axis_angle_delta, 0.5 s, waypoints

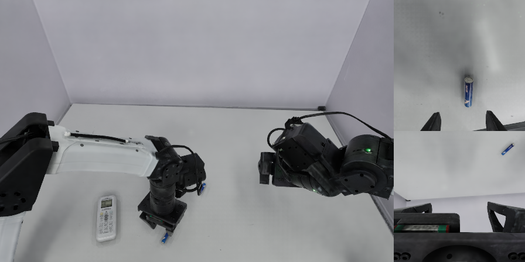R 241 -199 214, 73 8 -68, -3 100 9, 95. L 175 84 45, -10 6 -99, -40 -91 -1, 44. Camera -165 1 671, 76 0 -66, 1 -100 2

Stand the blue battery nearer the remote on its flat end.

right position: 0.0 0.0 0.0
left position: 0.5 -0.9 -1.5; rotation: 0.36 0.93 -0.04 7.0; gripper: 4.4
